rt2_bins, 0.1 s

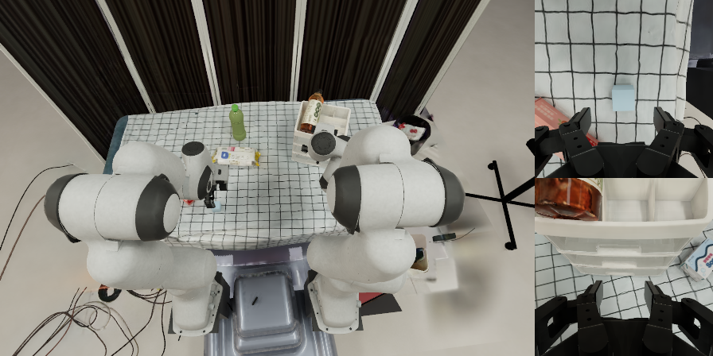R 482 -226 198, 52 -12 -84, -26 -97 -2, 46. L 339 206 105, 0 0 -100, -100 -3 0, 70. Camera -192 -31 1112, 52 1 -85, -1 -100 -2

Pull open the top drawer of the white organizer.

0 130 128 127 126 127 132 117 128 128 128 128 128 128 45
